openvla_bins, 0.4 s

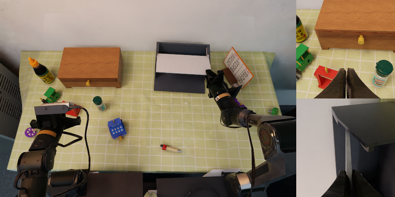R 255 -107 829, -21 -76 62, -1 63 77, 5. L -287 35 661, -9 -53 84, 100 -6 7, 0. Camera 861, -1 -40 -91

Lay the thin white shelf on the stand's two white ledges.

128 128 128 128 128 127 146 128 128 128 128 128 128 0
